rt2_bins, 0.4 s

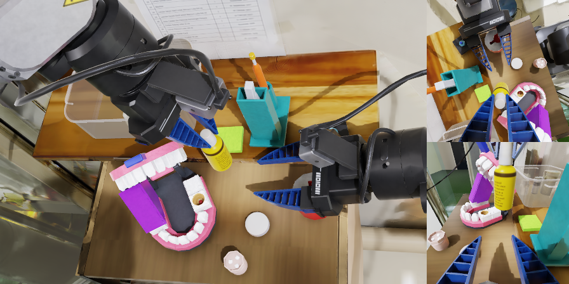R 426 -35 29, 0 96 -26, 100 0 0, 47. L 441 28 142, -11 -32 -94, -95 31 0, 18. Camera 151 -195 717, 42 31 -85, 14 -95 -28

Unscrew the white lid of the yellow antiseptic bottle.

0 128 128 128 128 128 128 137 121 116 100 128 127 101 255
